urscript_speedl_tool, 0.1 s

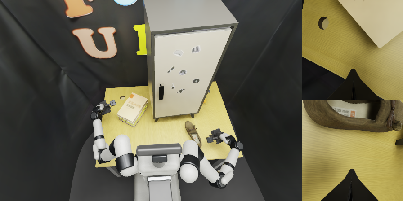R 446 1250 492, -35 86 37, -27 -47 84, 0. L -381 1167 713, 26 86 45, 35 35 -87, 0. Camera 1364, -2 83 56, 100 3 0

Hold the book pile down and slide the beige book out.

speedl(in_tool([0.009, -0.020, 0.053, 0.04, 0.05, 0.06]), a=5) # right
rq_move(255) # right
speedl(in_tool([0.011, -0.001, 0.084, -0.12, 0.05, -0.10]), a=5) # left
rq_move(255) # left
